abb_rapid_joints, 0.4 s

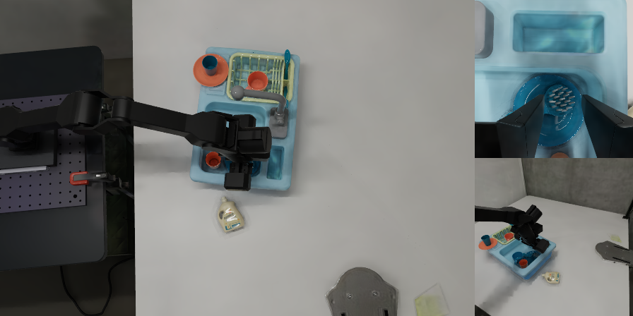R joints -9 148 120 -42 -1 0, 564 -91 123, 35 -5 -94, -17 -99 -1, 32. Camera 519 -348 1207, 1 24 -97, 100 -8 -1
MoveAbsJ [-9.3,148.4,120.5,-41.7,-0.6,0.5], vmax, fine, tool0;
g_MoveTo 31.8;

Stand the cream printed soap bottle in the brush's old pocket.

MoveAbsJ [-10.8,146.9,122.8,-45.8,-1.1,-0.8], vmax, fine, tool0;
g_MoveTo 13.4;
